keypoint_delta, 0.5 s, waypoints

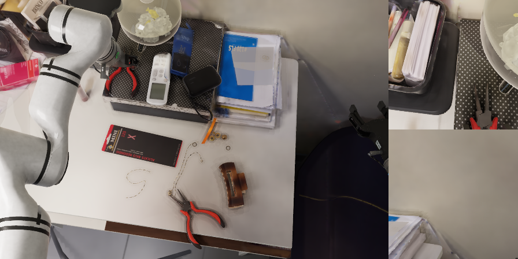R 396 764 354, -14 29 95, 99 1 15, 62. L -173 775 478, 2 93 37, 100 0 -5, 43. Camera 889, 0 93 37, 100 0 0

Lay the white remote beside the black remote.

L501488496518499499482499501
